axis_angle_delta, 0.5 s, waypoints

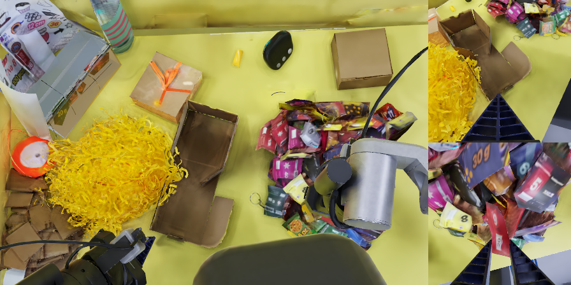R 190 -205 78, -1 0 -100, -42 -91 1, 28. L 192 137 99, 39 -63 -67, -85 -52 0, 0. Camera 146 26 1122, 20 -3 -98, -15 -99 0

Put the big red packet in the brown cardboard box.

right position: 4.4 4.8 4.3; rotation: 0.07 -0.94 0.33 0.9; gripper: 1.5
left position: 0.0 0.0 0.0; rotation: 0.64 0.52 0.57 0.1
